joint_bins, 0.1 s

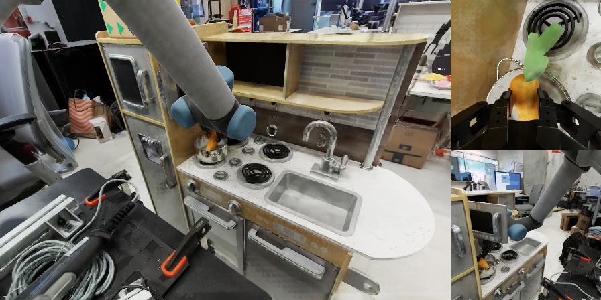R joints -185 -38 94 -160 -65 -18, 721 180 160, 25 40 -88, 32 -89 -31, 29. Camera 195 -331 571, 63 55 -54, 63 -78 -5

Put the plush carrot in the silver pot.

128 128 128 128 128 128 0
